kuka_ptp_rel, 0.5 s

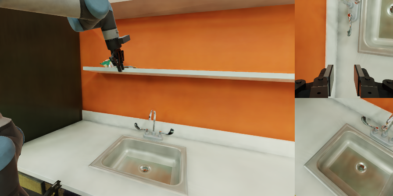R joints -212 -104 94 -105 -80 58, 499 -98 505, 45 -7 -89, -89 -7 -45, 26. Camera -128 -468 456, 94 30 -17, 31 -95 5

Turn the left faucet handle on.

PTP_REL {A1 -3.64, A2 -8.49, A3 12.29, A4 -5.02, A5 0.82, A6 -3.70}
